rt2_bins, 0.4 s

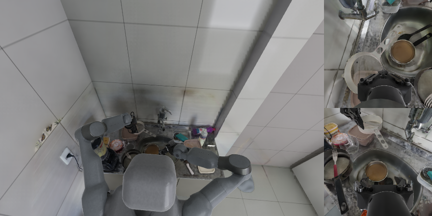R 484 -64 287, 45 42 -79, 68 -73 -1, 84. L 623 183 293, 25 -23 -94, -95 -24 -19, 3. Camera -97 -69 1400, 69 3 -72, 7 -100 3

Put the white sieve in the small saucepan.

0 138 112 127 125 130 126 13 120 112 125 126 129 133 255
